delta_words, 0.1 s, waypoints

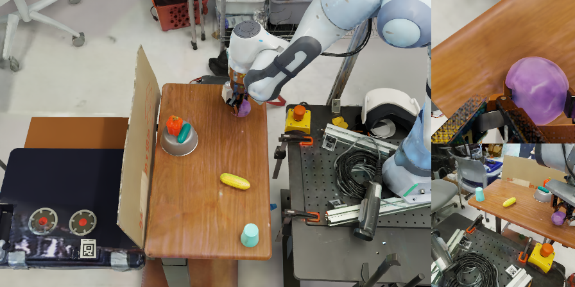R 79 1211 883, -1 100 1, -54 0 -84, 49. Camera 1250, 0 85 52, 100 0 0

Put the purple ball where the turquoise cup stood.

R left 20 up 30 near 50 ccw 4 tipright 1 close 40
